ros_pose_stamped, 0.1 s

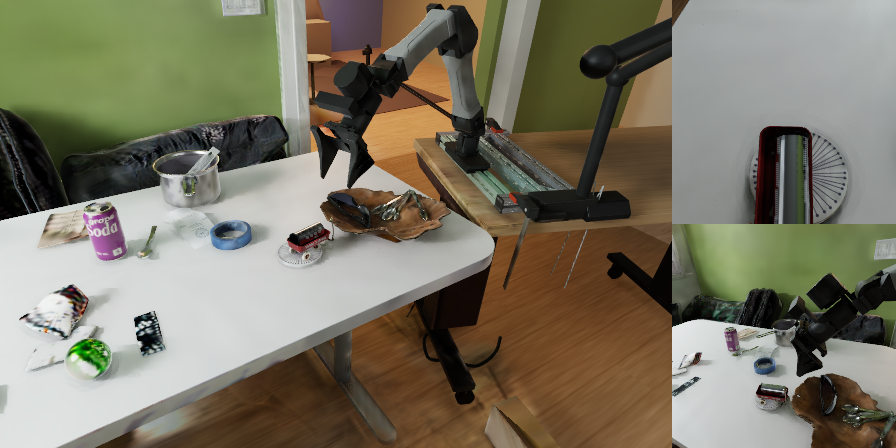R 440 303 156, 55 49 -67, 67 -74 1, 74. Camera 566 1168 566, -12 -85 -52, -99 14 0
pose: {position: {x: 0.4404, y: 0.3033, z: 0.1557}, orientation: {x: -0.854, y: -0.329, z: -0.379, w: 0.141}}
gripper: {position: 0.0739}

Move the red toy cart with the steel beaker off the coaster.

pose: {position: {x: 0.4551, y: 0.3159, z: 0.1444}, orientation: {x: -0.860, y: -0.326, z: -0.369, w: 0.136}}
